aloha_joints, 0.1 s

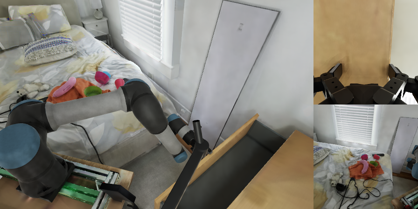R joints -232 2 65 -213 -163 -56, 348 -611 -29, -61 -78 -16, -12 -10 99, 85. Camera -171 -470 752, 72 19 -67, 25 -97 0
[-4.048, 0.033, 1.127, -3.719, -2.849, -0.975, 1.00]

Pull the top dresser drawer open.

[-3.965, -0.005, 1.213, -3.573, -2.910, -0.786, 1.00]
